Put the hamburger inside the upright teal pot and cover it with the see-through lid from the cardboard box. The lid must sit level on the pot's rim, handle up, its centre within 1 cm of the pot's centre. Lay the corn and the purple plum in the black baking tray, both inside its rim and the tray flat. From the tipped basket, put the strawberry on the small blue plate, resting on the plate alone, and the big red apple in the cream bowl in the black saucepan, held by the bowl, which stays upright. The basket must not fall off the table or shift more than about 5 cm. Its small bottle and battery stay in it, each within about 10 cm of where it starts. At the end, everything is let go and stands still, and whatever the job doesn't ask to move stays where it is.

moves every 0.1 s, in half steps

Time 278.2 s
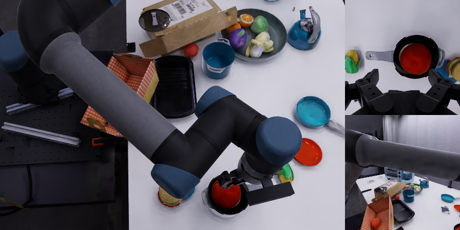C564 R542697297499600500403499476084

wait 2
R522508505499504498500
R569530516494514499500
R629562532491526496500
R669590555487534494500
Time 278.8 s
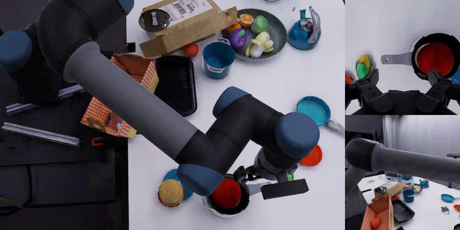C564 R553702300500600497401500483084

R675602572487538491500
R652596577489534490500
R601570559493524493500
R547534530496510498500
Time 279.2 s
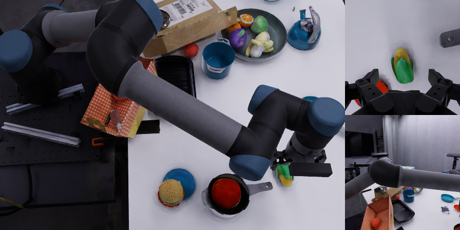C564 R581719312504599490400505504084

R511508507
hold
hold
hold
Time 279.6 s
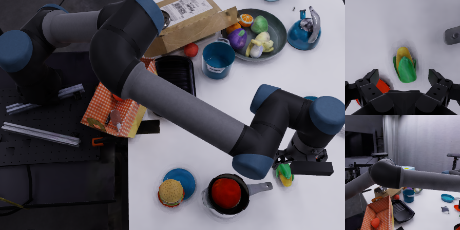C564 R582720313504599489400504505084

R497506499501488502483
R497512499502478503483
R496518498501472506484
R498520497501476506500
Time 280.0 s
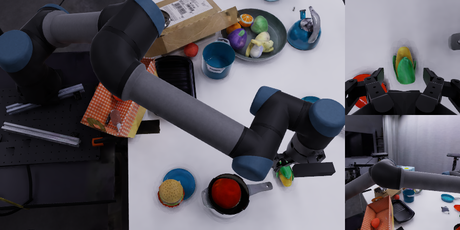C564 R582722313503600491400502493068

R497520495501480506500
R498518497502484503500
R498518497501490502500
R498518497501494502500
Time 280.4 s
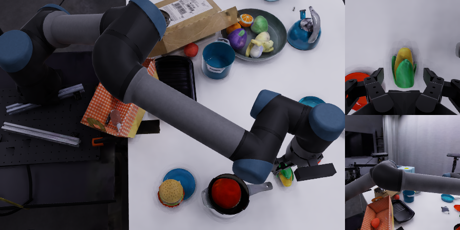C564 R582725313502600491401500484068

R498524497
R498530497
R500530496
R500522496
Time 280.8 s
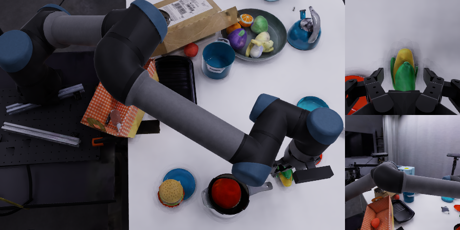C564 R582729313501600492401500483068

R498516497
R498510497
R498508497
R498504497500500500460
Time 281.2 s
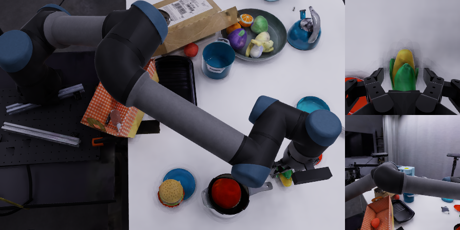C564 R582731312501600492401500483068

R499502498500500500460
R499502498500500500460
R499500498500500500460
R499500498500500500460
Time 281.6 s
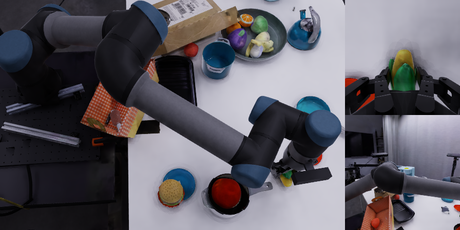C564 R582731312501600492401500483043

R499500498500500500460
R499500498500500500460
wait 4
R498476504
R495452508
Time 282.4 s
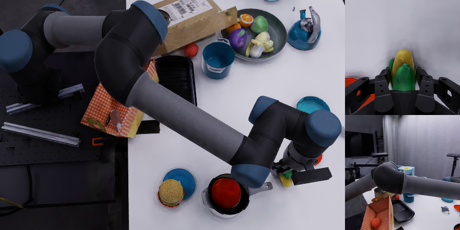C564 R581730312501600492401500483043

R485436514
R481432519
R486452516
R498472508
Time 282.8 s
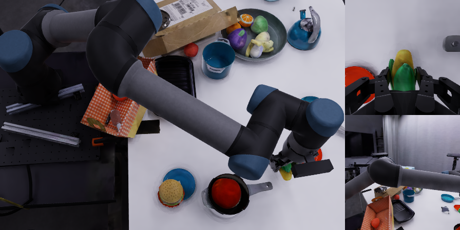C564 R579721314501600492401499483043

R502488503
R502490503
R502492503
R504490502
R503492501
R501494502
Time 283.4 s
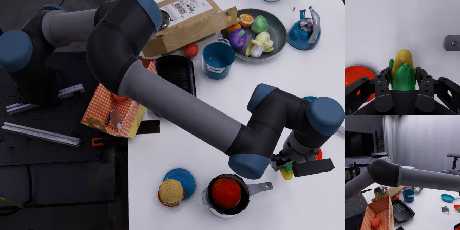C564 R579720315501600492401500483043

R500496500
hold
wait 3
R499498503
R492494510500498500490
